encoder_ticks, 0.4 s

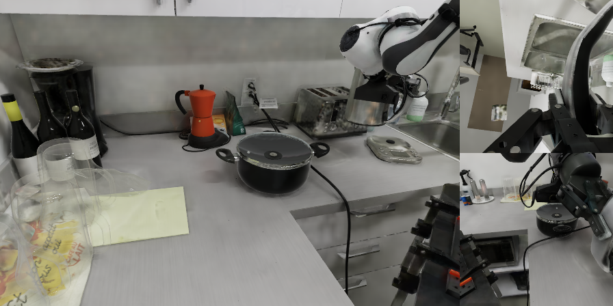R joints -31 13 6 -129 -69 109 130, 360 -400 282, -44 -75 -49, 89 -42 -15, 27. Camera 254 653 509, 56 -69 -47, -77 -64 2
1691,2197,2114,584,1262,3283,3528,27

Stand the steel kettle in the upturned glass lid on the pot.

1780,2105,2186,524,1324,3226,3515,0
